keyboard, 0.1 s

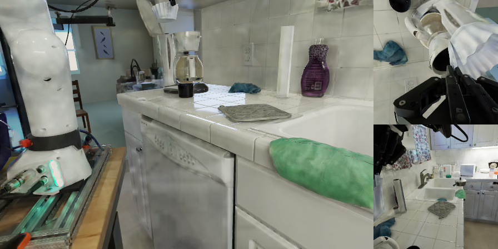R -53 -238 1140, 23 86 45, -58 -25 78, 2. Camera 185, -1 29 96, 100 5 0

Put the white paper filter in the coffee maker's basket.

> d10 f10 w9 e6 x2
